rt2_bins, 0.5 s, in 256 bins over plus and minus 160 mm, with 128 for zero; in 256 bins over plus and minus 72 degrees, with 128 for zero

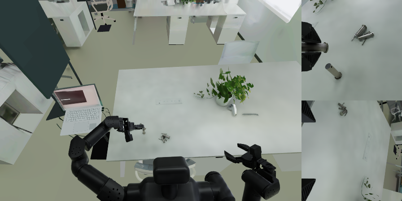R 272 -449 272, 75 31 -59, 39 -92 0, 108. L 522 145 154, 37 -61 -70, 8 77 -63, 19. Camera -95 66 1234, 64 0 -77, -4 -100 -3

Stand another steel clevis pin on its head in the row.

0 128 128 128 128 128 128 0 134 152 107 153 102 87 255
